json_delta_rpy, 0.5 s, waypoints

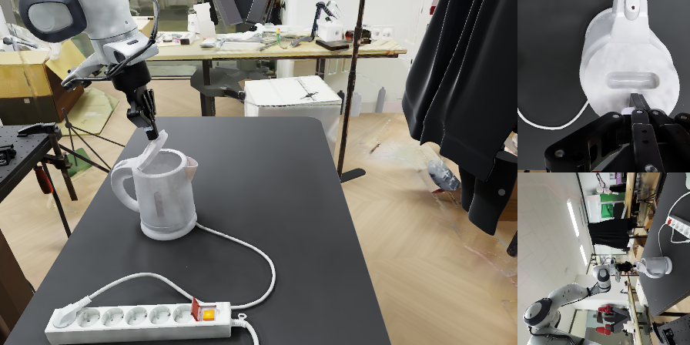R 523 18 248, 17 1 -99, 0 100 0, 0. Camera 742 -710 624, 1 84 -55, 100 -2 0

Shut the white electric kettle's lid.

{"arm": {"position": {"x": 34.7, "y": -2.3, "z": -41.9}, "rotation": {"roll": -0.2, "pitch": -0.5, "yaw": 0.0}}}
